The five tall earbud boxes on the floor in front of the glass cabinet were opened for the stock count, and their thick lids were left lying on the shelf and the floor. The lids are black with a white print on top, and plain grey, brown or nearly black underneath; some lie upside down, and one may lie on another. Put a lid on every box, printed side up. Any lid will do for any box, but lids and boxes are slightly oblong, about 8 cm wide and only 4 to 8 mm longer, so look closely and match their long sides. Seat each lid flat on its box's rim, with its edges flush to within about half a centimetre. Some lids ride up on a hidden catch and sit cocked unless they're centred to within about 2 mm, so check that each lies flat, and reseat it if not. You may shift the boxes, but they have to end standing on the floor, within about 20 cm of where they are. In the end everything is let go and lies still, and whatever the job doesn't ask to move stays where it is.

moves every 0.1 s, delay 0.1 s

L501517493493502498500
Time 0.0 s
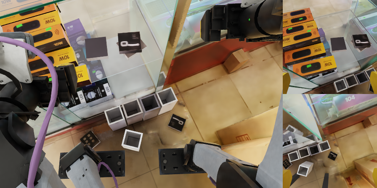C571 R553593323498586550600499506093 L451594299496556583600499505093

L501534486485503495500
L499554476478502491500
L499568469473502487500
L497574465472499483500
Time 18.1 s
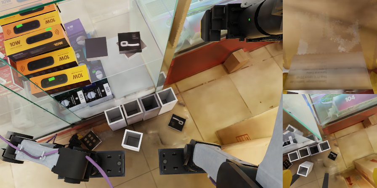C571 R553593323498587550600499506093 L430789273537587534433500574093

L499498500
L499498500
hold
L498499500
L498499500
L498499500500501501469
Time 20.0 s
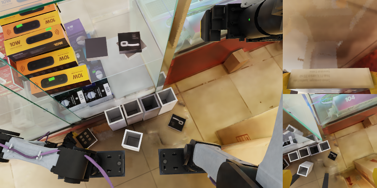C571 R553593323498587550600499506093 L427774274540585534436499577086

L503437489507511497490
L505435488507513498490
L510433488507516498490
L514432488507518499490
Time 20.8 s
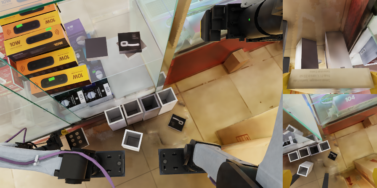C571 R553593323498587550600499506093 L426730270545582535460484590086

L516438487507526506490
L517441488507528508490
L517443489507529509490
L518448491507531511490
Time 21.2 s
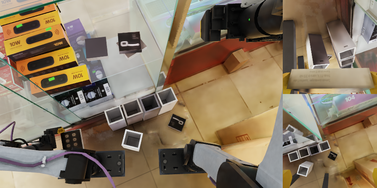C571 R553593323498587550600499506093 L427709269543585532485472595086

L518452493507532511490
L520458496507535512490
L520463497507537513490
L521469498507539514490
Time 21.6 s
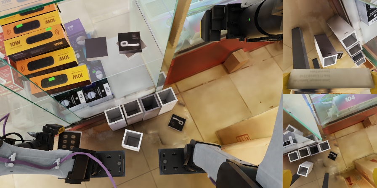C571 R553593323498587550600499506093 L429693269536589528518464592086

L521474499507540515490
L520481501507540515490
L519487502506540515490
L517492503505539514490
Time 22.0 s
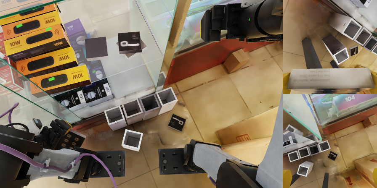C571 R553593323498587550600499506093 L434683271529593524556463574086

L516496503505539514490
L510499501503527510490
L505502498501516506490
L500503496499508503490
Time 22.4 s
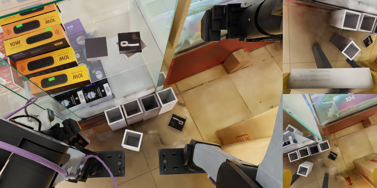C571 R553593323498587550600499506093 L439680273524595522581468549086

L500504496498505502490
L499504496498504501490
L500504497497503501490
L499503497498502501490
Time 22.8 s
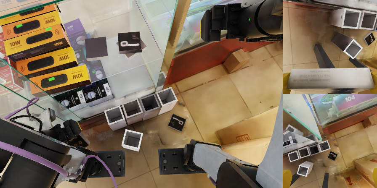C571 R553593323498587550600499506093 L439681273524595521583469545086

L500503498
L500503499
L499502500
L498501501
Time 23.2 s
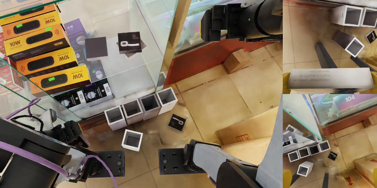C571 R553593323498587550600499506093 L439681272524595519584470545086

L498501501
L498501501
L498500501
hold
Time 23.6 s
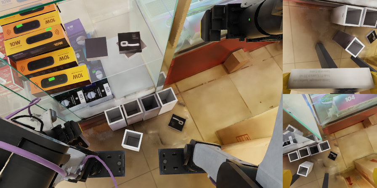C571 R553593323498587550600499506093 L439681272523595519584470545086

hold
L504500505503510504490
L509499510505521508490
L515501515508529512490
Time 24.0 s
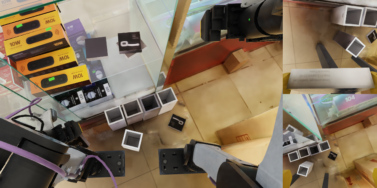C571 R553593323498587550600499506093 L440682273523595519587471540086

L514501518510532515490
L515503521511533515490
L515505523511533515490
L520509521510534512490
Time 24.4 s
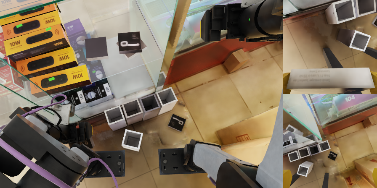C571 R553593323498587550600499506093 L447683278520596518598479505086

L522513519508534510490
L521512520508535510490
L520511522509537510490
L518510524510538511490
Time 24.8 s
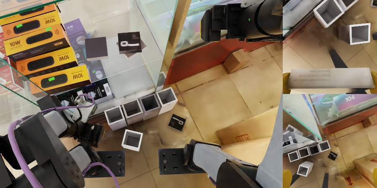C571 R553593323498587550600499506093 L458687282520597516593487465086

L518510525510539511490
L519511526510541512490
L520511527510542512490
L521512529511543512490
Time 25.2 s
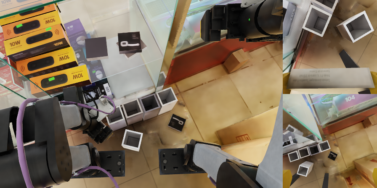C571 R553593323498587550600499506093 L466691286518598511568496427086

L522511533512543513490
L524512539513544513490
L525512541514544514490
L527515541514544515490
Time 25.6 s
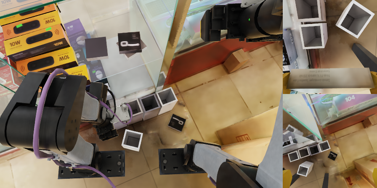C571 R553593323498587550600499506093 L476697290512599508525504403086

L529517539514545516490
L532521540514546518490
L534523541514547520490
L538527542515548522490
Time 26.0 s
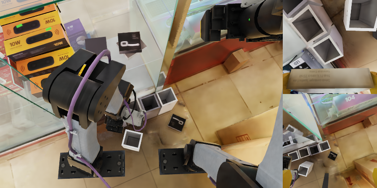C571 R553593323498587550600499506093 L486704297501599511473511404086

L540529542517548524490
L541532540518547526490
L542533539519545527490
L540531535518538524490
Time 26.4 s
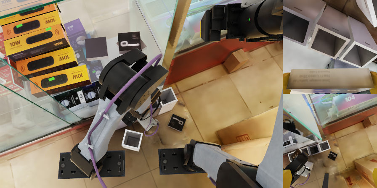C571 R553593323498587550600499506093 L500716306489596525427509433086

L537528531517532521490
L527521523513520515490
L518517516509512510490
L510512511506505506490
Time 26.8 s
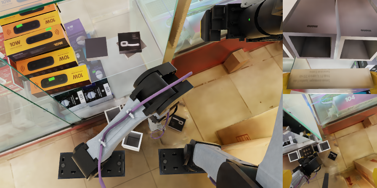C571 R553593323498587550600499506093 L513727313483589541408501461086

L506510509505502503490
L504510507504501502490
L504510506503500502490
L505510506503500501490
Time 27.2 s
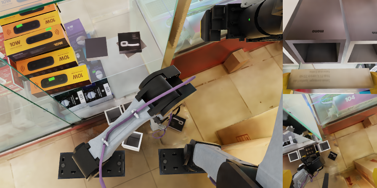C571 R553593323498587550600499506093 L515731314482588544407499464086

L506510506503500501490
L503507504503500501490
L501504504503500502490
L500501504503500501490
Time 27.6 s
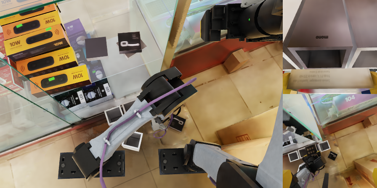C571 R553593323498587550600499506093 L517734315483588544406499465086

L500501505503499501490
L500501504503499501490
L500501504503499501490
L500500504
L500500503
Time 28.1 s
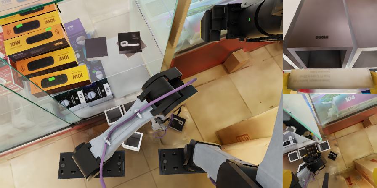C571 R553593323498587550600499506093 L517734315482588545406499465086

L500500502
hold
hold
hold
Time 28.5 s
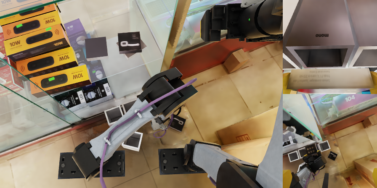C571 R553593323498587550600499506093 L516734316481587546407499465086

hold
L503503499
L506507498
L509509497500500499490
L508510496
L504509496
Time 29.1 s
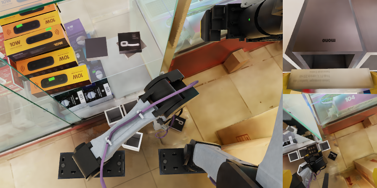C571 R553593323498587550600499506093 L519736316483587547406500465086

L501508498499500500490
L498506498
L498505498
L499504499
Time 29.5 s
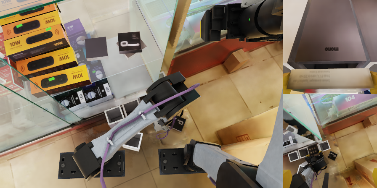C571 R553593323498587550600499506093 L520738315483587547406500465086

L500503500
L500502501
hold
hold
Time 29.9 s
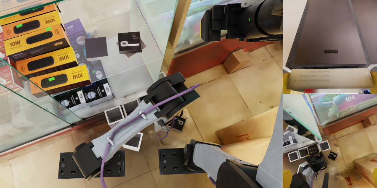C571 R553593323498587550600499506093 L520739315483587547406500465086

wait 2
L498501501
L497502501
L498502501499500501490
L499502501
L498502501
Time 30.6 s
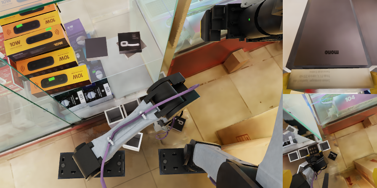C571 R553593323498587550600499506093 L520740315483587547406501465086

hold
hold
hold
hold
R500515501494505506500 L499499501499500501514
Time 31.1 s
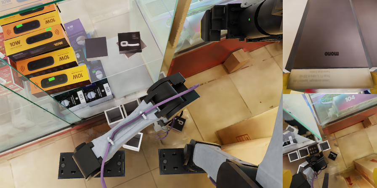C571 R553593323498587550600499506093 L520740315483587547406500465086

R500530503487510511500 L499499500499500501509
R502554503478517518500 L501495501500500500507
R503572502472522523500 L502491502500500499500
R504584499469528525500 L502491502
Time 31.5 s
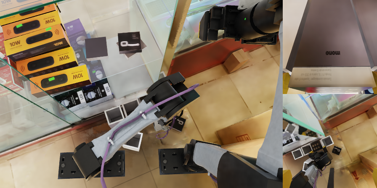C571 R554602324495592539600507496093 L520740316483587547406500466093

R504587499469531525500 L502491502
R505588501471532522500 L503491501
R506589503473533520500 L503491500
R507590502476534517500 L503491500
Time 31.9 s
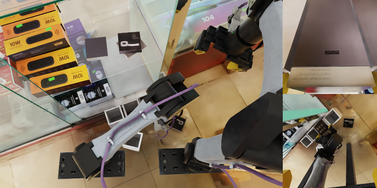C571 R557632323481598507590520462093 L520740316482587547406500465093

R506590501477534514500 L503492501
R506590499480534512500 L505493502
R506591499481534510500 L504496502
R506592497484534508500 L503497501
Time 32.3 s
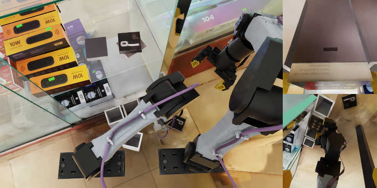C571 R560662322469595489570515430093 L519739316482587547406499465093

R506592496485533506500 L503496500
R505592494487533504500 L503495501
R504591493489533503500 L503494501
R504591491491533501500 L503493501
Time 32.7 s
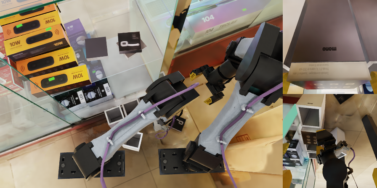C571 R563692320461591485545504411093 L519738315482587547406499465093

R504590490493533501500 L503494500
R504590490495533499500 L502494500
R503589489496532499500 L502495500
R502585489498531498500 L502494500
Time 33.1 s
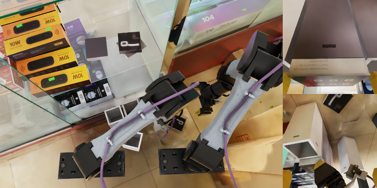C571 R565722315459591490515496401093 L519737315482587547406499465093

R503582491500531497500 L503494501
R506580494503531495500 L503494501
R507579495505530495500 L503494501
R503572490504527496500 L503494501
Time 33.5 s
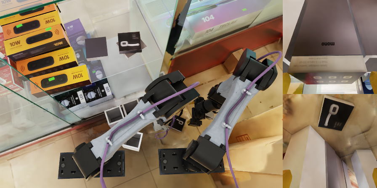C571 R566749310462592500486494401093 L519736315482587547406499465093

R499565486503524497500 L503494500
R495547486501517499500 L503494500
R492534488500511501500 L502494500
R493521491499507502500 L503490500
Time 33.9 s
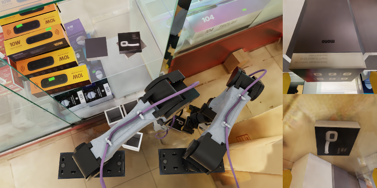C571 R566768306467594509467498406093 L519735315482587547406500465093

R494515493499504503500 L503485501501500498500
R493513492498503504500 L503482501
R491514489497503504500 L504481501502501497500
R489514487497502505500 L504485501
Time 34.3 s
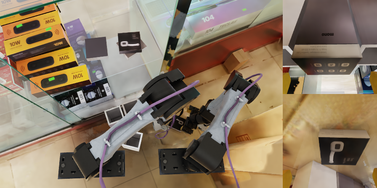C571 R568774307470594513464502407093 L519731315483587547406500465093

R487514486497502505500 L503488501
R487510486496502505500 L504493502
R487506487496502505500 L504495502
R488503487496502505500 L504496501
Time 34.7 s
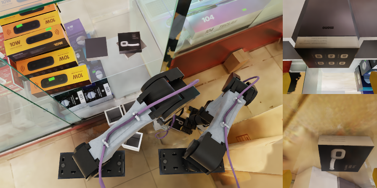C571 R568777307470594514463502407093 L519728315484586548406501466093

R488503488497502505500 L504497501
R488503487497502505500 L504497502
R488503487496502505500 L504497502
R489502488497501505500 L504498501
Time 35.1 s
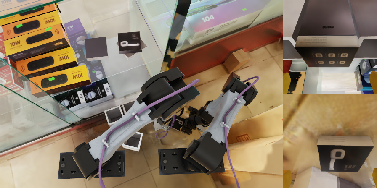C571 R567777306470594514463502407093 L519728315484586548406501466093

R491501491497501504500 L503499501
R494500494498501503500 L502500501
R496499496498500502500 L502500500
R496499496 L502500500
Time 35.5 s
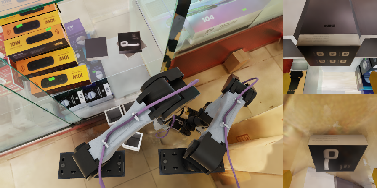C571 R566778305468594513462500408093 L519728315484586548406502466093

R497499496 L502500500
R498500497 L502500500
hold
hold
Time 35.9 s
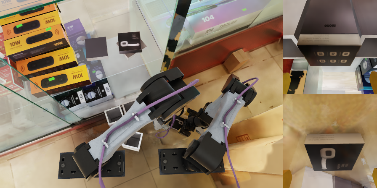C571 R565778304467594512461498408093 L519728315485586548406502466093

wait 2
R500505499
R500510498500501500500
R500514496
R500514496
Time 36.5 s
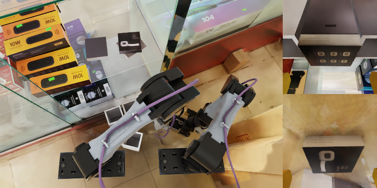C571 R565780304467593512461498408093 L519728315485586548406502466093

R500509497
R501504499
hold
R502500501
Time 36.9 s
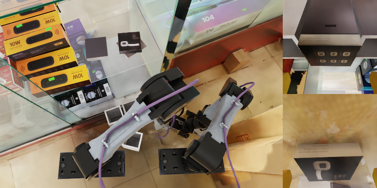C571 R564783302466593512461497408093 L519728315485586548406502466093

hold
R501504500
R501509500
R501510499501501499500
R499509498
R500507499
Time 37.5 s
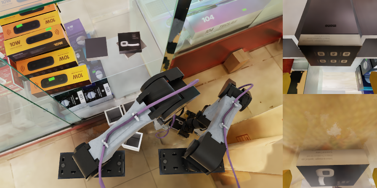C571 R565785303467594513460498408093 L519728315485586548406502466093

R501508501
R502509503
R503509504502501499500
R502506502
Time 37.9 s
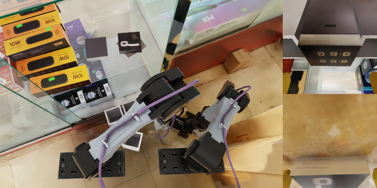C571 R565788303467594513460499408093 L519728315485586548406502466093

R500503500
hold
R501500502
R501500502
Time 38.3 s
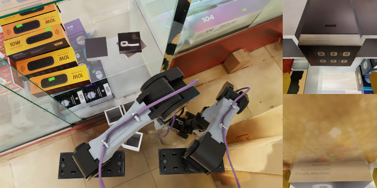C571 R565789302467593513460499409093 L519728315485586548406502466093

R501500502
R501500502
R501500502
R501500502
hold
R501500502
hold
R501500502
R501500502500499499469
R501500502500499499469
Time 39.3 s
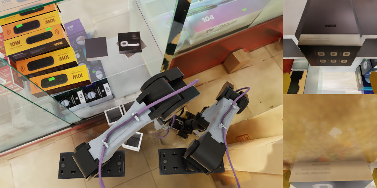C571 R565789302467593514459499409086 L519728315485586548406502466093

R501500501500499499483
R501500501500500499486
R501500501500500499486
R501500501500500499486
R509493509502500498490 L494490494494496499500
R516485518503499497490 L489480488488492498500
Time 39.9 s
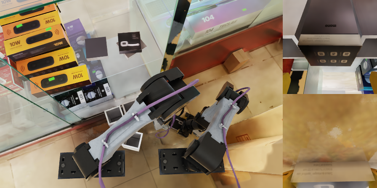C571 R565789303467593514459499409077 L519727315485586548406502466093

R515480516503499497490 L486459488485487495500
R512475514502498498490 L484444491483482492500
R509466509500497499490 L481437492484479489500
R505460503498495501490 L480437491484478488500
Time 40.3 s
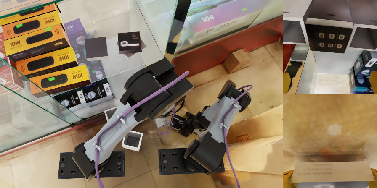C571 R565785303467593513459498409077 L518712315489591539411508455093

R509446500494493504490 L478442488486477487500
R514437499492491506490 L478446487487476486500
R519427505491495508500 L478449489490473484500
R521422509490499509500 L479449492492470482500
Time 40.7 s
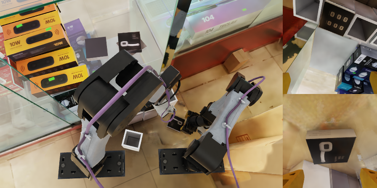C571 R567770303463592508462493408063 L514690317499595532427521435093

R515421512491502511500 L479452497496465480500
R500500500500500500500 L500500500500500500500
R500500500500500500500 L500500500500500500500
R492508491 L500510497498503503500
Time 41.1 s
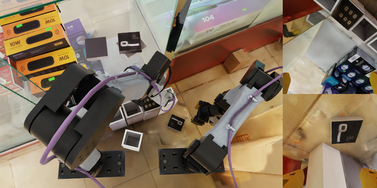C571 R575756310462592509461493408063 L510677319506594534446532422093

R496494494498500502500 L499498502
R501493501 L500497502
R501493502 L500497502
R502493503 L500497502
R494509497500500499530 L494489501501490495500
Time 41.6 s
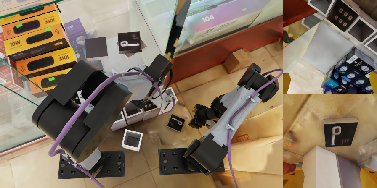C571 R572758307461592507461491408063 L511678318505594532444530423093

R486525491501501498530 L488480500501480491500
R478539485502501497516 L482472504502468484500
R467551476501501497500 L480469508502461480500
R469544477500500498500 L480474511500457477500
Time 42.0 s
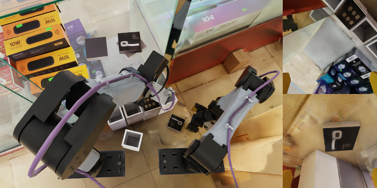C571 R569765305463592509460493409092 L507671320509592539463539416093

R480533487501499498500 L483478512499456475500
R497521502503500497500 L485482514498455474500
R506516510504500496500 L486483515497454472500
R505514508503500497500 L488483518498455472500
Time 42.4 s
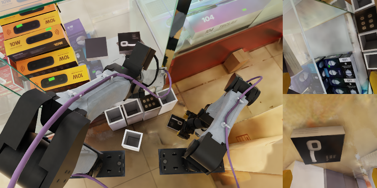C571 R563774300463592508461492408092 L501662326511588547511545412093

R501515503502500498500 L490481521499455472500
R497516499 L492484524499456473500
R495516496500500499500 L493486528499456474500
R494512494 L495479535502455473500
